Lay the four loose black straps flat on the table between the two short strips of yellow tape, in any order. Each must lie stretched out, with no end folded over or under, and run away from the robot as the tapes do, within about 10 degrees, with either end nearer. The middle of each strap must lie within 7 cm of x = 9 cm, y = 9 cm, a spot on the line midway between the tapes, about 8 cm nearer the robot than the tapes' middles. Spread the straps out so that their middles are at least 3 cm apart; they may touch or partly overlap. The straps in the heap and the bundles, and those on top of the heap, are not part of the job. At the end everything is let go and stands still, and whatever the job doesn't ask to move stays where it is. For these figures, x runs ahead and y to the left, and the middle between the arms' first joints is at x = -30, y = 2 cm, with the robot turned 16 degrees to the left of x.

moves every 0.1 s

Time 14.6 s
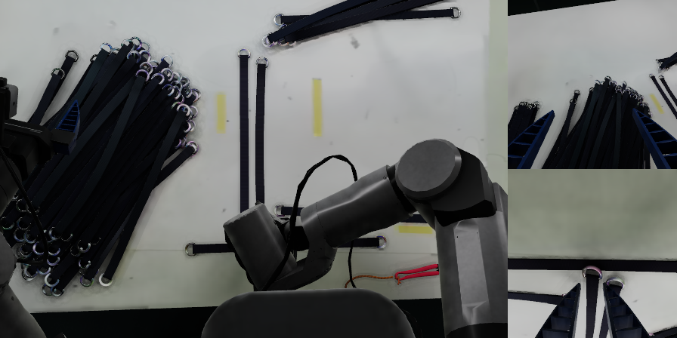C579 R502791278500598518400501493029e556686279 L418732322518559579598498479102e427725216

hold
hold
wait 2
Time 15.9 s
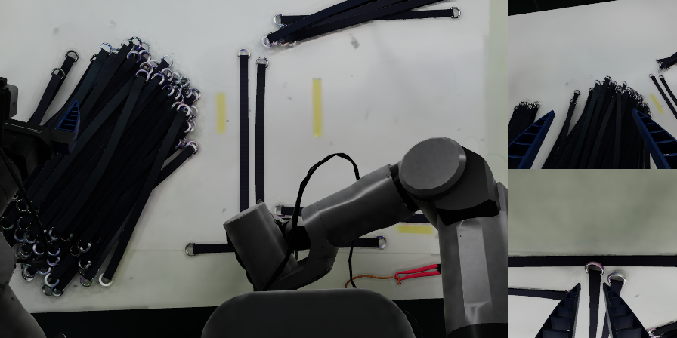C579 R503788278501598518400501499029e557686279 L418732322518559579598498479102e427725216

R514488504500524501500
R521493504500533501500
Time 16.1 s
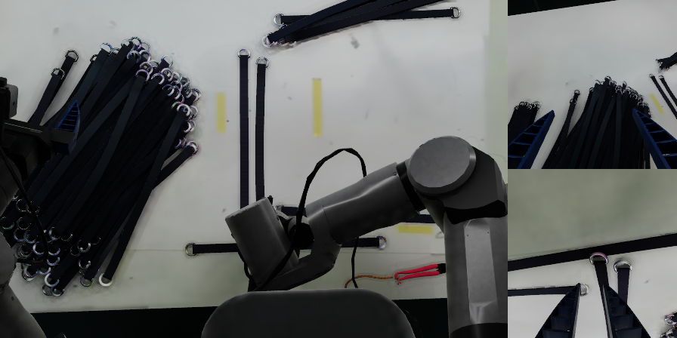C579 R507786280504598518402501520029e559686279 L418732322518559579598498479102e427725216

R525496504500538500500
R526498504500540500505
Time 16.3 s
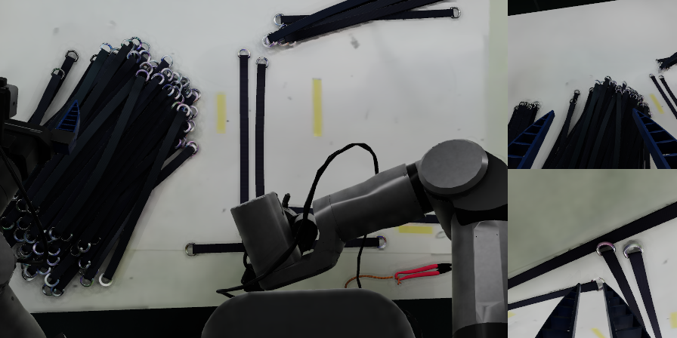C579 R512785281509598517412501547029e562687278 L418732322518559579598498479102e427725216

R526499506500541501505e512496501
R527500505500541501506e512493502
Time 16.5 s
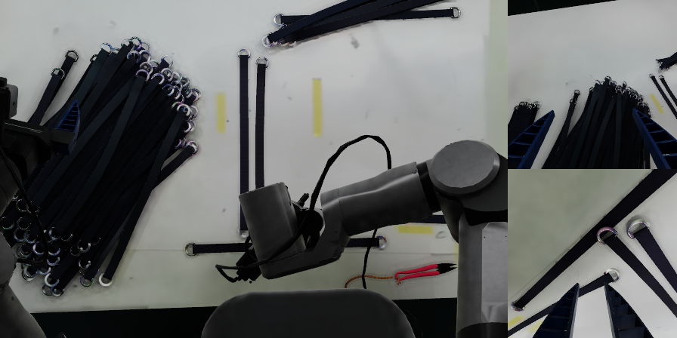C579 R517785281513598513430500571033e565687278 L418732322518559579598498479102e427725216

R527499509501540500500
R527501508500541500500
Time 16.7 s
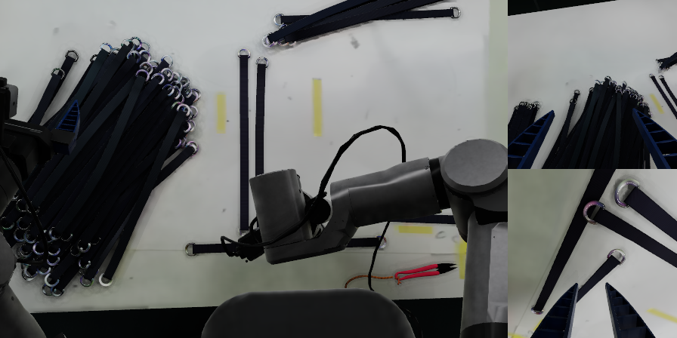C579 R523785283516598509454499589035e568687278 L418732322518559579598498479102e427725216

R527504506500541500500
R524507505500535500500e513494500
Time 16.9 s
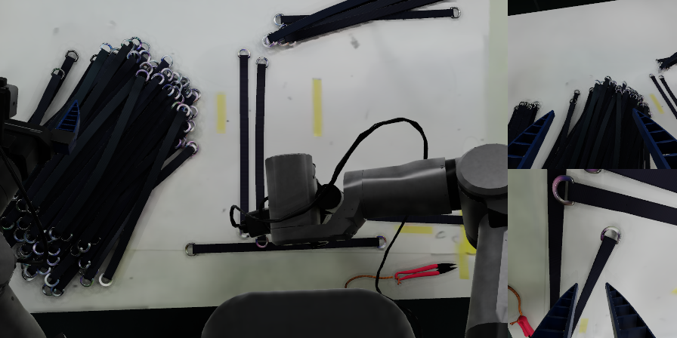C579 R528786284518598504481500598036e571687277 L418732322518559579598498479102e427725216

R520509504500529501500e509492502
R514508506501519500500
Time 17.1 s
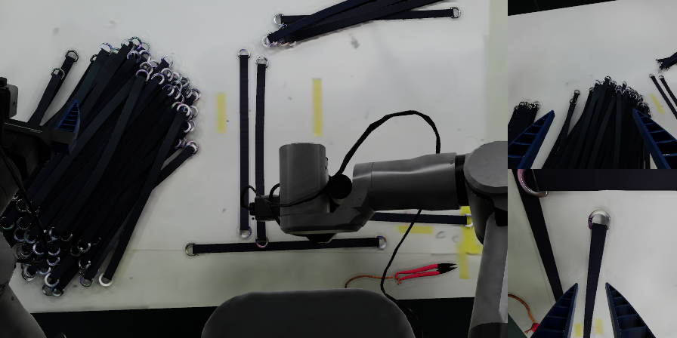C579 R532788285518598501499499600036e573686277 L418732322518559579598498479102e427725216

R510509503500512500500
R503506499499506500500
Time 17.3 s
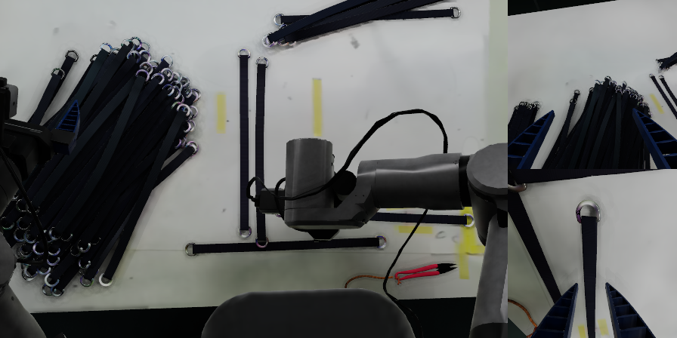C579 R533789285518598500506499600036e574686277 L418732322518559579598498479102e427725216

R501502499e497495503
Re496494504
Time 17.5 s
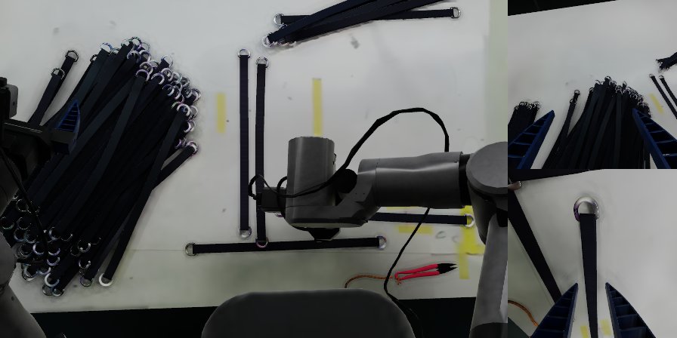C579 R534790285519598499508500600036e573686277 L418732322518559579598498479102e427725216

R498499501
R497500500
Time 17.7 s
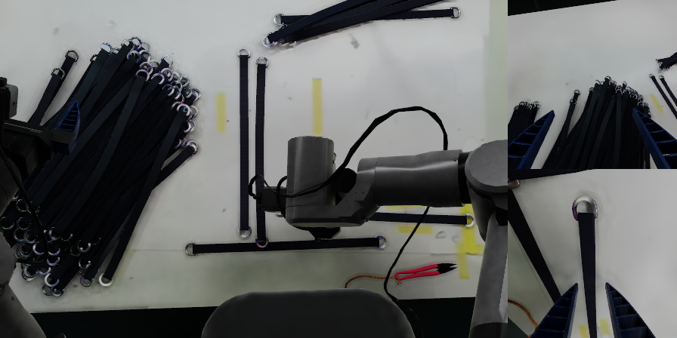C579 R534790285519598499507499600036e573685278 L418732322518559579598498479102e427725216

R497500499
hold
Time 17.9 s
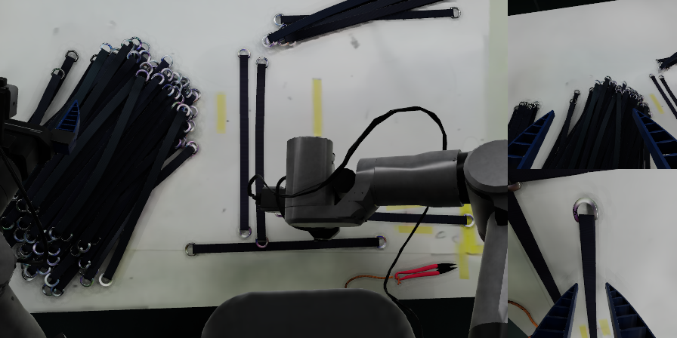C579 R533790285519598499507499600036e573685278 L418732322518559579598498479102e427725216

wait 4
R501502499
R501503499500499500500
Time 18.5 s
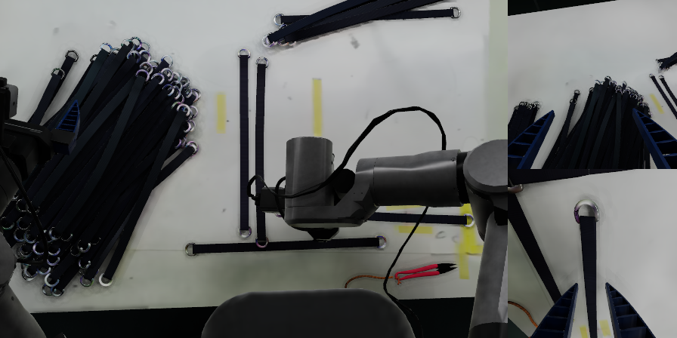C579 R533790285518598499507499600036e573685278 L418732322518559579598498479102e427725216

R502504498
R502504497500498500500e496494504
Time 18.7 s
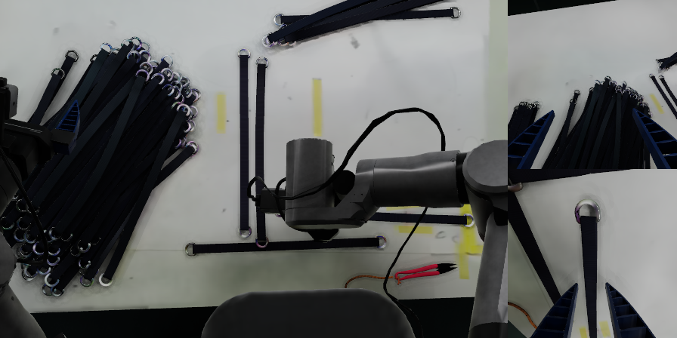C579 R533791284518598499506500600036e572685278 L418732322518559579598498479102e427725216

R502505498e495492505
R502503502
